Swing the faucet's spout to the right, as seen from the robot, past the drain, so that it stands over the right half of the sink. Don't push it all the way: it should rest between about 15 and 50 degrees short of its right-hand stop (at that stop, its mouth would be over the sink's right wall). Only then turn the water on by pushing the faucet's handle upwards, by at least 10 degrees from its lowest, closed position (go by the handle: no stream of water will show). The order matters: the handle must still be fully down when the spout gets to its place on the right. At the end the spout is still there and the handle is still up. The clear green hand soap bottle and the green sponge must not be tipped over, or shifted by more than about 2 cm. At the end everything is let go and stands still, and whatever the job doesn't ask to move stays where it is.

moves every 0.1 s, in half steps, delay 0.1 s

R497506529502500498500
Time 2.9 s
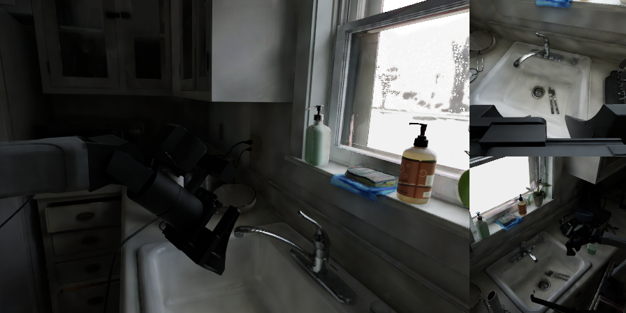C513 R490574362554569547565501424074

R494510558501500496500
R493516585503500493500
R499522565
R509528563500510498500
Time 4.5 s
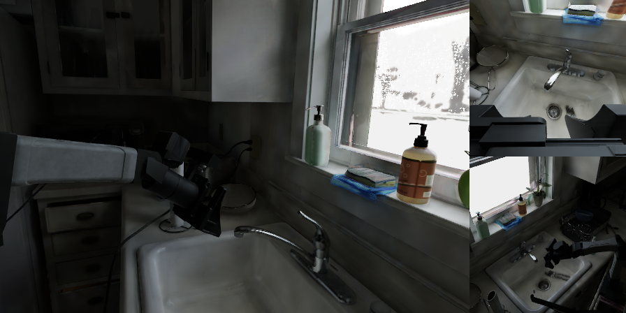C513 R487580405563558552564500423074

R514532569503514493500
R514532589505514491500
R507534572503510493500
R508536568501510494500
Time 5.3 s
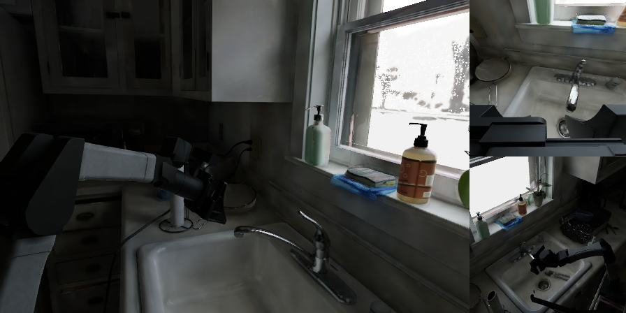C513 R490583428571549551558501418074

R525542563501514492500
R532542580504514489500
R521544563501512492500
R528550556500512490500
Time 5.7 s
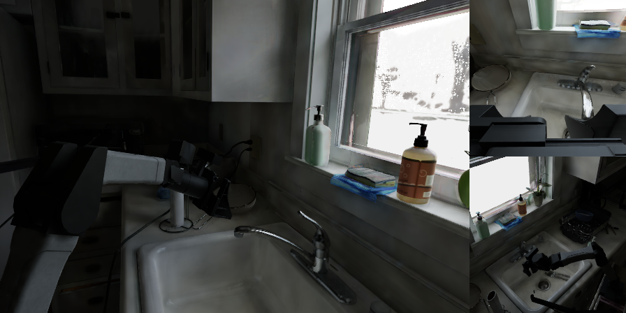C513 R494584439576543549554501416074

R538550554500514488500
R552550564503518485500
R541550546500514488500
R554552521496512489500
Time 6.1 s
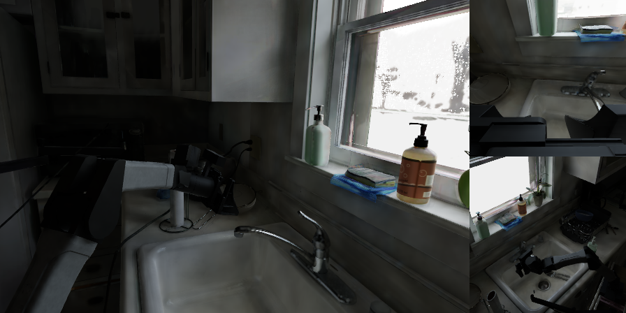C513 R500586449581536547549503413074

R571552502492512491500
R576546503494510491500
R567544466493508493500
R543548432489504496500
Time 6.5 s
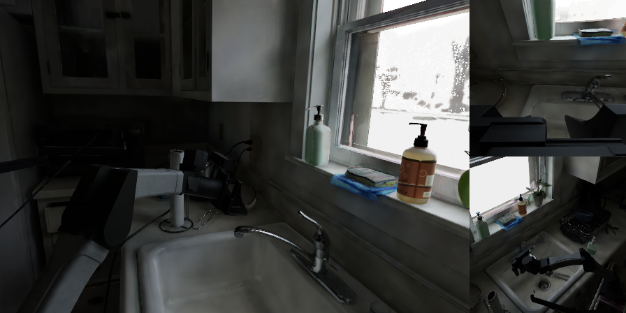C513 R508587452584531545546504411074

R517548436487500498500
R494518434492496499500
R487476437503492495500
R485460436507490495500
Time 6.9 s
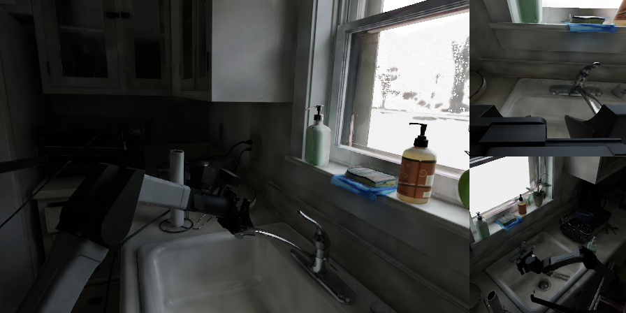C513 R512598440585535539543497410074

R492460430507490495500
R501470427507490495500
R503490414502490498500
R503500435500490498500
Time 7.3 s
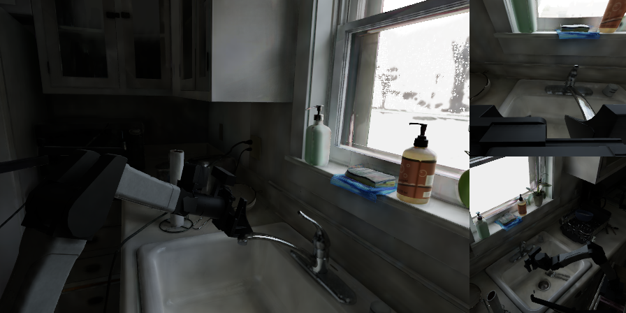C513 R510592428584532543546500411074

R505500438498488498500
R507500436498486498500
R508504417496486501500
R509504433496490501500
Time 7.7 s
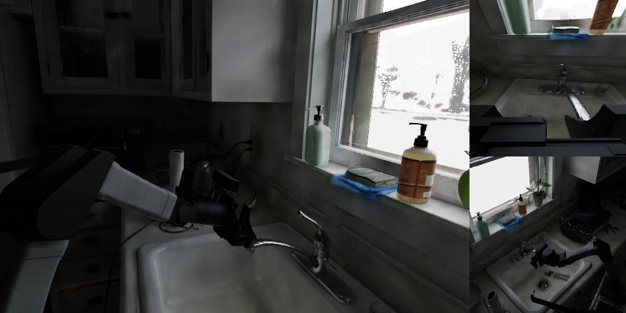C513 R511592417583531546548500412074

R515504434498488500500
R517506436498486500500
R517514422494484501500
R513516437494488501500
